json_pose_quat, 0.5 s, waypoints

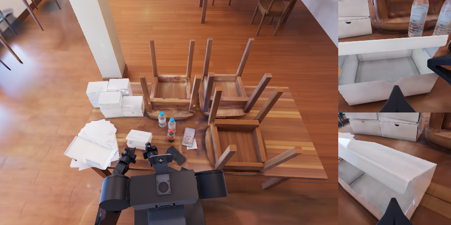R 406 122 81, 87 38 -31, 38 -92 -7, 0. L 382 204 88, 87 -42 -26, -44 -90 2, 0. Camera -180 -24 1324, 57 -3 -82, -8 -100 -2
{"right": {"position": [0.406, 0.122, 0.081], "rotation": [0.142, -0.799, -0.136, -0.569], "gripper": 0.000}, "left": {"position": [0.382, 0.204, 0.088], "rotation": [0.143, 0.776, -0.172, 0.589], "gripper": 0.000}}

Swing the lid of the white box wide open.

{"right": {"position": [0.405, 0.123, 0.077], "rotation": [0.140, -0.800, -0.135, -0.568]}, "left": {"position": [0.457, 0.210, 0.122], "rotation": [0.165, 0.786, -0.225, 0.552]}}
